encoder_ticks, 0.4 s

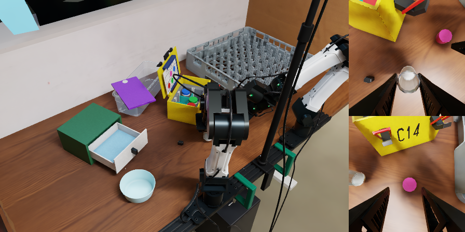R joints 53 65 22 -12 24 33, 215 -90 65, 64 16 -75, 20 -98 -3, 59. L joints -41 76 36 -23 2 -4, 225 53 68, 34 -31 -89, -63 -78 3, 39. Camera -356 698 881, 58 -48 -66, -63 -77 0
2656,2787,2295,1916,2323,2423,59,1577,2915,2461,1786,2067,2004,39

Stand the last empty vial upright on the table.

2647,2791,2278,1918,2320,2405,60,1572,2931,2437,1793,2034,2002,0
